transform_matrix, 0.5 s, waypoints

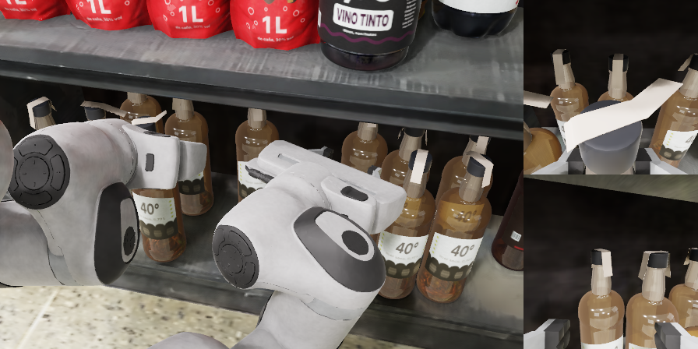R 589 -42 223, 91 -35 -23, -36 -93 0, 62. L 555 247 233, 85 2 -52, 2 -100 0, 29. Camera -23 -55 719, 74 17 -65, 22 -97 0
right matrix: 0.212 -0.357 0.910 0.589 -0.082 -0.934 -0.347 -0.042 0.974 -0.001 -0.228 0.223; gripper: 0.062
left matrix: 0.523 0.017 0.852 0.555 0.006 -1.000 0.016 0.247 0.852 -0.003 -0.523 0.233; gripper: 0.029

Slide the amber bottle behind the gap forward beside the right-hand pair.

right matrix: 0.184 -0.528 0.829 0.662 -0.112 -0.849 -0.516 -0.043 0.977 0.002 -0.215 0.224; gripper: 0.063
left matrix: 0.523 -0.037 0.852 0.491 -0.018 -0.999 -0.032 0.347 0.852 0.001 -0.523 0.233; gripper: 0.000
